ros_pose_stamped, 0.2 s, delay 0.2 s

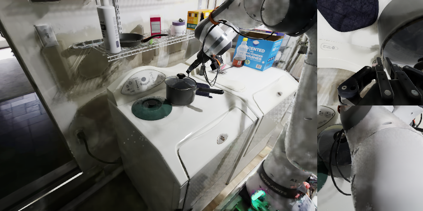R 644 -185 159, 55 20 -81, -34 94 0, 15. Camera 2 512 570, 66 -47 -59, -59 -81 -1
pose: {position: {x: 0.6444, y: -0.1846, z: 0.1587}, orientation: {x: -0.164, y: 0.937, z: 0.056, w: 0.304}}
gripper: {position: 0.0153}

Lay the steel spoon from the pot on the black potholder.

pose: {position: {x: 0.6448, y: -0.1856, z: 0.1589}, orientation: {x: -0.165, y: 0.938, z: 0.053, w: 0.301}}
gripper: {position: 0.0000}
